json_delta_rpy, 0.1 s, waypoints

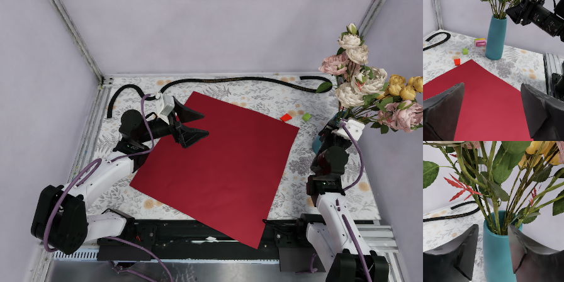R 303 -402 270, 84 -51 18, -52 -86 -2, 35. L 275 38 308, 26 -96 12, -96 -25 13, 69. Camera -152 -15 950, 49 3 -87, 2 -100 -3

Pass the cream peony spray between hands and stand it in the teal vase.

{"right": {"position": {"x": -62.5, "y": 33.0, "z": -10.0}, "rotation": {"roll": -0.2, "pitch": 4.3, "yaw": -2.7}, "grip": 0.79}, "left": {"position": {"x": 0.2, "y": -0.4, "z": 0.2}}}
